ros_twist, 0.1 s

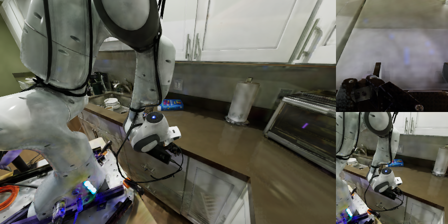R 399 -91 -72, 37 10 -92, -27 96 0, 88. Camera 50 -421 448, 63 63 -45, 71 -70 1

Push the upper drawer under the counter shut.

twist: {linear: {x: -0.109, y: -0.027, z: 0.143}, angular: {x: -0.06, y: 0.24, z: -0.06}}
gripper: {position: 0.088}
